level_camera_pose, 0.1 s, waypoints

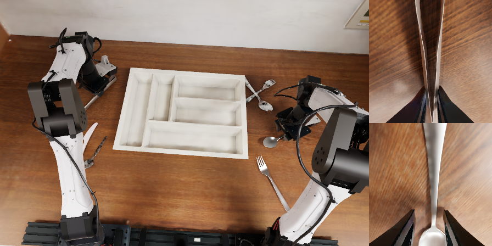R 358 779 347, -2 100 -1, 44 0 -90, 34. L -308 781 513, -1 100 0, 84 1 -55, 13. Camera 794, 2 90 45, 100 -2 0
R589695337498600499544500410034 L423695378499600500584501445013

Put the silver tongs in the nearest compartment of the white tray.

R590695337498600498544500410000 L424696378501600499584499445000
